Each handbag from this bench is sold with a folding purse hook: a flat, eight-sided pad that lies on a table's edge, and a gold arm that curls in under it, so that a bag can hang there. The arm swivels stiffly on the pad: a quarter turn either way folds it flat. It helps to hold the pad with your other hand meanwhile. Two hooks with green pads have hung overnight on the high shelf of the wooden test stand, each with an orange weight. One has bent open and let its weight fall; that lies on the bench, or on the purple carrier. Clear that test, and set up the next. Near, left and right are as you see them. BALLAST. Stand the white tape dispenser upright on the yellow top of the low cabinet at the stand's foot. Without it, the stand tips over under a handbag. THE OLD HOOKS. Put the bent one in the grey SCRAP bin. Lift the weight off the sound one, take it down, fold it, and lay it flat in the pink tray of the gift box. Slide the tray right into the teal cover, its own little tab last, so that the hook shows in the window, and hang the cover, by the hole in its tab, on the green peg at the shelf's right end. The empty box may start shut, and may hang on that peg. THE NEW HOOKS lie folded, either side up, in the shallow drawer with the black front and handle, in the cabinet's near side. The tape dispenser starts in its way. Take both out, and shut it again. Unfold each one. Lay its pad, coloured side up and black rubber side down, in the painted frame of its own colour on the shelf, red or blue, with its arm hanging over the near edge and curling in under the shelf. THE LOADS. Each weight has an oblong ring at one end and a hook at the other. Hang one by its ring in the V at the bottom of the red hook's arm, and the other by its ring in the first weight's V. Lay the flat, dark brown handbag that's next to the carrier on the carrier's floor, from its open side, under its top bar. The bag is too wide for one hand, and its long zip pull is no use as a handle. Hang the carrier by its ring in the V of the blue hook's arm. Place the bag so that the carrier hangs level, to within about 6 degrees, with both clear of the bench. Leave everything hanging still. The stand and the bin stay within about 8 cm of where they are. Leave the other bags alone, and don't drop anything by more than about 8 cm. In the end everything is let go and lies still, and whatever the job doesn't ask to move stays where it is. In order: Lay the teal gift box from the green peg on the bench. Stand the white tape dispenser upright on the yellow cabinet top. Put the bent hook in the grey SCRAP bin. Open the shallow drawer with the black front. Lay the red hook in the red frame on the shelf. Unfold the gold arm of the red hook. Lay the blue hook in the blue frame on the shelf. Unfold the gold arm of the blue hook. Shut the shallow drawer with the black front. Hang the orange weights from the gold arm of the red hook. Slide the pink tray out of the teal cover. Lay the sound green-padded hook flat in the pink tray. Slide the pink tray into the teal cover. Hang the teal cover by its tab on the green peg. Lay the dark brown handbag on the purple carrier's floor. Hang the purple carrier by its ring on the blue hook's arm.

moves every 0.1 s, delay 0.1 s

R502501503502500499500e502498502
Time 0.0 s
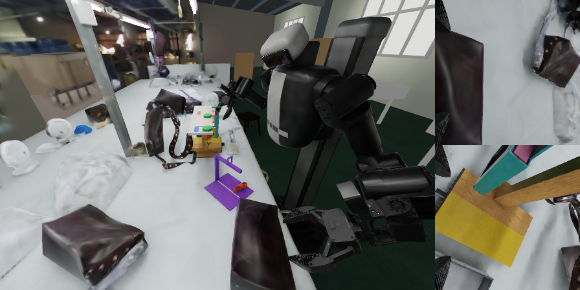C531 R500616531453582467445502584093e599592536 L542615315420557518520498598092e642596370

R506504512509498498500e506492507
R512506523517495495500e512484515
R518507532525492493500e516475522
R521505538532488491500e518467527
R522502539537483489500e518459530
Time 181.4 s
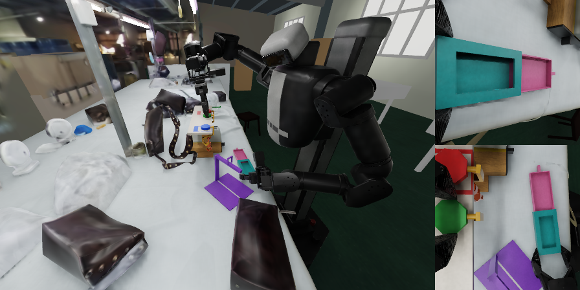C531 R486582461517599500504500400042e517506528 L545665440488558581599500515079e631601361

R510492500
R513491500e508488504
R512491501e509487503
R512491502
R512491501
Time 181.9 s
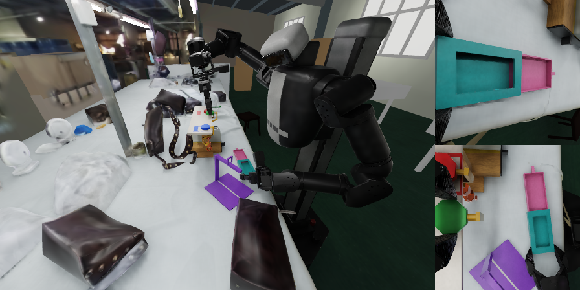C531 R492577461517599501504500400042e520502530 L545665440488558581599500515079e631601361

R512491500
R512491500
R508495501
R503498501
Re502495498
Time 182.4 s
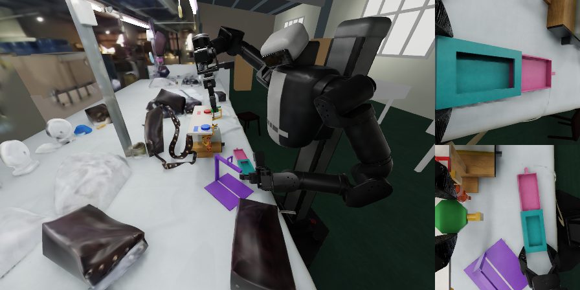C531 R496574461517599501504500400042e523500532 L545665440488558581599500515079e631601361

Re502495498
hold
hold
hold
R503502498498502498490e500502502
R512507493494505494490e501509508
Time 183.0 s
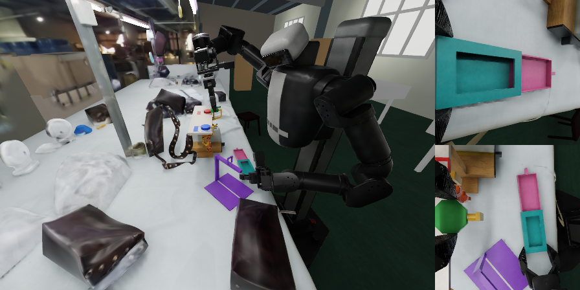C531 R497575460519598498502498400042e524502535 L545665440488558581599500515079e631601361

R523513487490510488490e502519517
R534516482485515482490e505529525
R541516477481520478490e511538533
R543513475480525475490e518544537
R542508475480529472490e526547538
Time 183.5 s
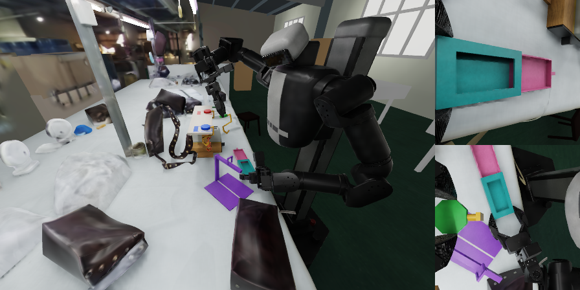C531 R512581451542584465468477408042e529514545 L545665440488558581599500515079e631601361

R538505479482532470490e536547538
R533504484485534468490e546545536
R529505489488535468490e554539532
R525508495492535469490e562532527
R524512501496534470490e566523521
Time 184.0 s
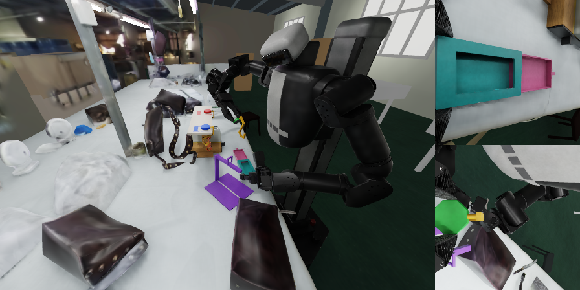C531 R526583444540545420412493453042e551534562 L545665440488558581599500515079e631601361

R525516506500531471490e567514515
R527518508503528473490e565506509
R529519509505524476490e560499503
R529517509506519479490e552494499
R526515508506515483490e542491497
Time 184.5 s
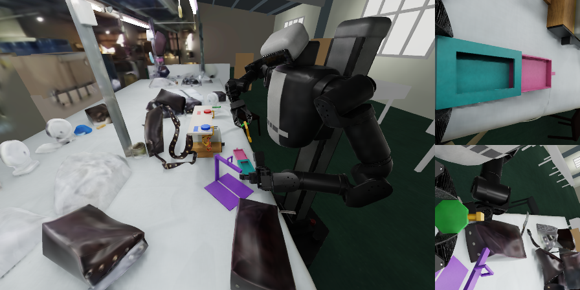C531 R538592448516539409407537500042e579538568 L545665440488558581599500515079e631601361

R521510505505511488490e531491496
R514506503503506493490e519494497
R507502500501502497490e507498499
hold
hold
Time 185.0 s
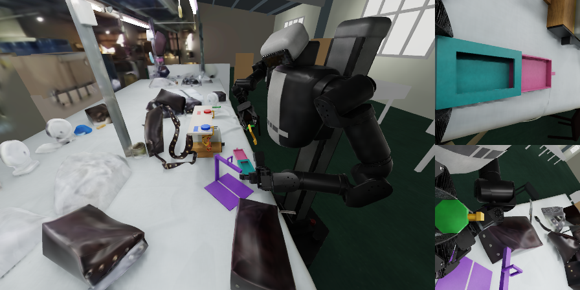C531 R544595450511542410413547511042e590536567 L545665440488558581599500515079e631601361

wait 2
R490510508502506496490e503503499
R468539531508521486490e509509498
R454575562515536474490e516517496
R470597582518542464490e520523493
R501598581516539460490e519527492
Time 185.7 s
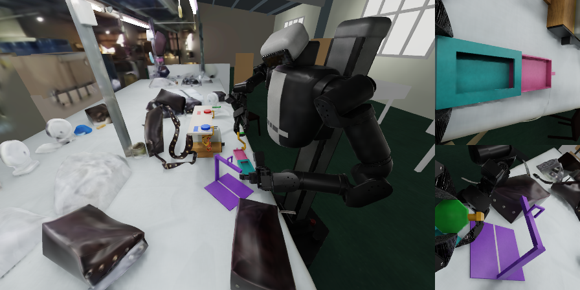C531 R532626475491562422455567559042e595542566 L545665440488558581599500515079e631601361

R525579562511530463490e516525492
R526548535505518475490e509518494
R510519512501507490490e503509497
R500504502
hold
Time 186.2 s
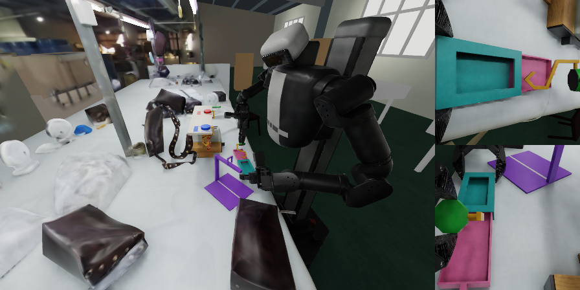C531 R539643488494570429489570571042e599549564 L545665440488558581599500515079e631601361

hold
hold
R499506499
R499511497499499501490
R500513496
R500511501507500502490
